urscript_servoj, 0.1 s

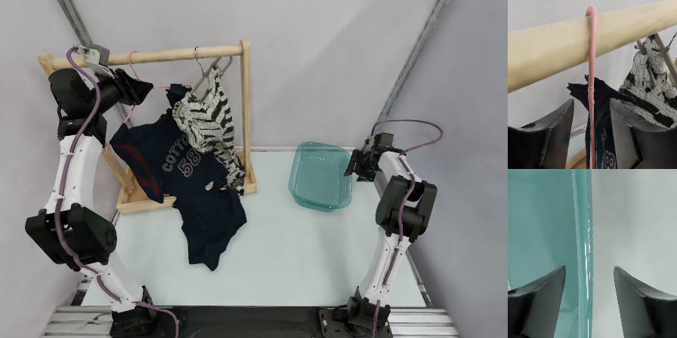R joints -18 128 108 -39 -13 6, 516 -425 93, 56 6 -83, -26 -93 -24, 56. L joints 14 105 116 0 42 -8, 529 327 496, 88 -46 14, -47 -88 2, 40. Camera -111 -7 825, 67 0 -74, 1 -100 0
servoj([-0.3148, 2.2329, 1.8877, -0.6789, -0.2220, 0.1025]) # right
rq_move(91) # right
servoj([0.2495, 1.8407, 2.0213, -0.0063, 0.7260, -0.1413]) # left
rq_move(136) # left

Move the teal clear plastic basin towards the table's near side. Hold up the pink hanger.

servoj([-0.2962, 2.2918, 1.8864, -0.6614, -0.2100, 0.1150]) # right
rq_move(90) # right
servoj([0.2415, 1.8561, 2.0432, -0.0121, 0.7148, -0.1360]) # left
rq_move(137) # left
